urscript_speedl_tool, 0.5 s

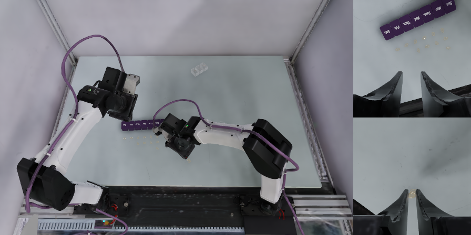R 16 926 371, -22 96 14, 55 1 84, 10. L -191 766 459, 16 88 46, 94 0 -34, 24. Camera 963, -1 86 51, 100 1 0

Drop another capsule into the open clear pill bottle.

speedl(in_tool([-0.033, 0.169, -0.112, -0.10, 0.00, 0.32]), a=5) # right
rq_move(255) # right
speedl(in_tool([0.000, 0.000, 0.000, 0.00, 0.00, 0.00]), a=5) # left
rq_move(181) # left
